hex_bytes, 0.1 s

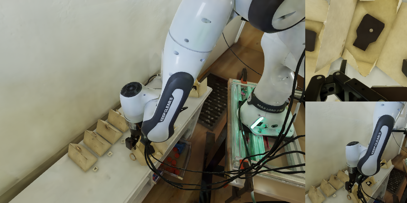R -56 714 389, 2 100 3, -60 4 -80, 88. Camera 764, 0 75 66, 100 0 0

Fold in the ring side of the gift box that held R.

8098567DB815806800003
